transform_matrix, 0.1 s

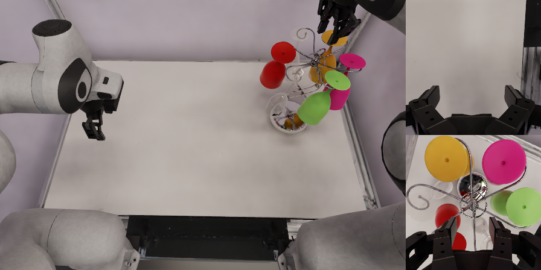R 529 -313 426, 0 0 -100, -93 -37 0, 42. L 318 304 273, -3 0 -100, -100 3 3, 85. Camera -98 9 947, 50 2 -87, 3 -100 -1
right matrix: 0.373 -0.928 0.000 0.529 -0.928 -0.373 -0.002 -0.313 0.002 0.001 -1.000 0.426; gripper: 0.042
left matrix: -0.033 -0.999 -0.027 0.318 -0.999 0.033 0.005 0.304 -0.004 0.027 -1.000 0.273; gripper: 0.085

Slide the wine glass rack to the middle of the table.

right matrix: 0.372 -0.928 0.003 0.529 -0.928 -0.372 0.000 -0.315 0.001 -0.002 -1.000 0.417
